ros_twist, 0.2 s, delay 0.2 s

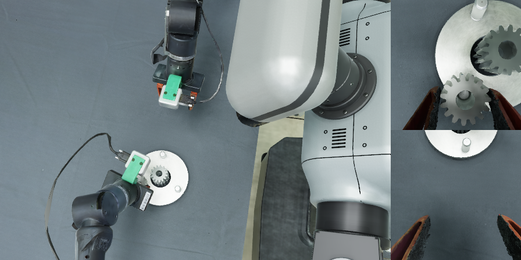R 292 -103 112, 5 42 -91, 99 -11 0, 60. L 357 97 47, -13 -40 -91, -96 29 1, 42. Camera 197 242 991, 5 -30 -95, -99 -15 0

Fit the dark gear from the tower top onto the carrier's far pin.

right_twist: {linear: {x: 0.000, y: 0.000, z: 0.000}, angular: {x: 0.00, y: 0.00, z: 0.00}}
right_gripper: {position: 0.060}
left_twist: {linear: {x: -0.003, y: 0.000, z: -0.017}, angular: {x: 0.00, y: 0.00, z: 0.00}}
left_gripper: {position: 0.030}
